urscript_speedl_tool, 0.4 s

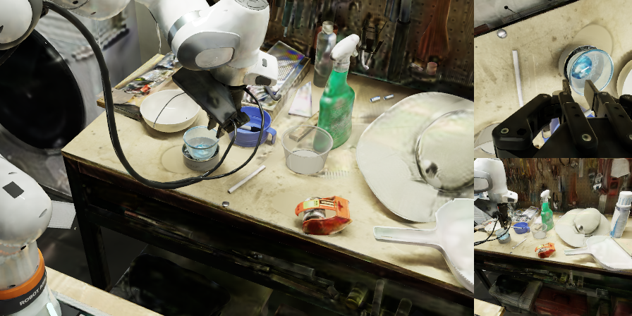R -43 816 1073, -19 96 19, -68 -26 69, 24. Camera 939, 0 64 77, 100 0 0

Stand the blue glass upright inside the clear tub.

speedl(in_tool([0.001, 0.000, 0.077, 0.00, 0.00, 0.00]), a=5)
rq_move(185)
